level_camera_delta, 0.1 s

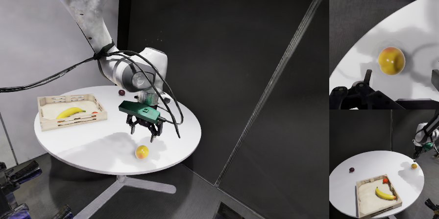R -17 390 492, 0 100 -2, -94 1 35, 88. Camera 502, 9 44 89, 98 -20 0

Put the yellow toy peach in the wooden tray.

R510510504502499500500
